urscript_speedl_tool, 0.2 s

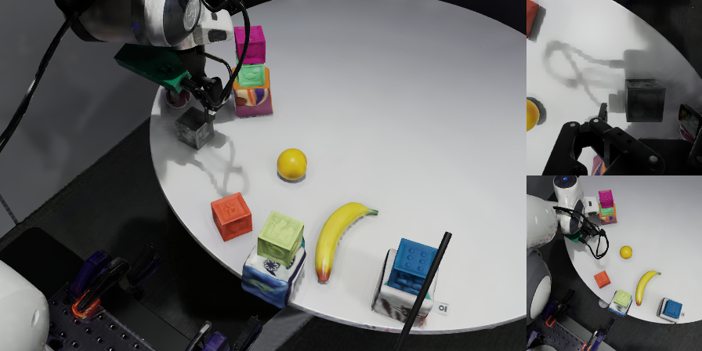R -137 669 720, 0 100 -2, -81 1 58, 88. Camera 754, 0 77 64, 100 0 0

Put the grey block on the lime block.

speedl(in_tool([0.004, 0.001, 0.001, 0.00, 0.00, 0.00]), a=5)
rq_move(0)
